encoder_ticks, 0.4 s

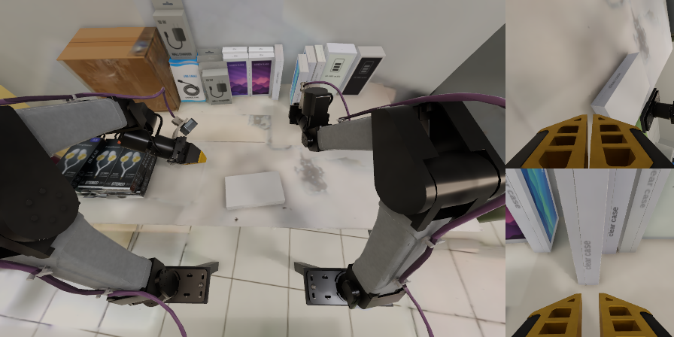R joints 10 122 66 31 10 5, 555 -158 68, 91 -1 -42, -2 -100 -1, 9. L joints 11 111 74 -66 51 33, 325 163 91, 1 -79 -61, -28 -59 76, 0. Camera 84 3 525, 43 2 -90, 1 -100 -2
2166,3439,2797,2399,2164,2106,9,2173,3308,2891,1296,2628,2429,0

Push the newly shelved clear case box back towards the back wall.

2166,3535,2891,2433,2178,2101,9,2173,3308,2891,1296,2628,2429,0
